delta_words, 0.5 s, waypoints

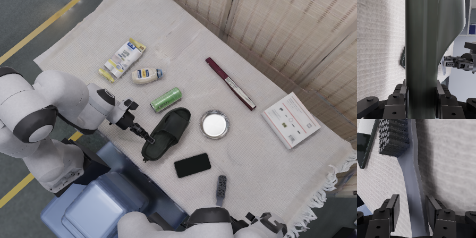R 168 1432 -46, -59 59 54, 52 80 -30, 28. L -129 1346 251, 73 42 -53, 34 -91 -25, 22. Camera 1460, 0 97 24, 100 0 0

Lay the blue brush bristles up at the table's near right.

R right 28 up 18 near 27 tipnear 15 cw 3 tipright 15 close 1 L left 1 up 4 near 1 tipaway 0 close 22
